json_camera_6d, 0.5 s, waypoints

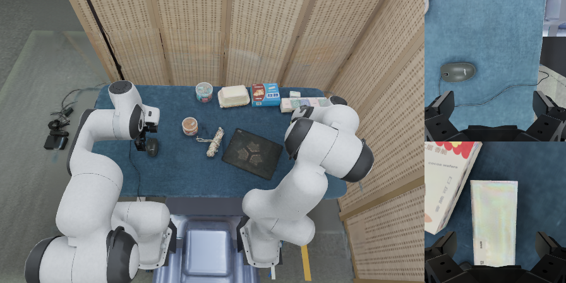R 493 -1 1258, -1 48 88, 38 82 -44, 85. L -278 -7 1032, -1 48 88, 1 88 -48, 85. Camera 1210, 1 -47 -88
{"right": {"position": [0.493, -0.001, 1.258], "rotation": [0.925, -0.329, 0.188, 0.379, 0.816, -0.437], "gripper": 0.085}, "left": {"position": [-0.278, -0.007, 1.032], "rotation": [1.000, -0.010, 0.012, 0.014, 0.876, -0.482], "gripper": 0.085}}

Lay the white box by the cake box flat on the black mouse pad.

{"right": {"position": [0.491, 0.024, 1.307], "rotation": [0.926, -0.330, 0.185, 0.378, 0.817, -0.436], "gripper": 0.085}, "left": {"position": [-0.278, -0.007, 1.032], "rotation": [1.000, -0.010, 0.012, 0.014, 0.876, -0.482], "gripper": 0.085}}
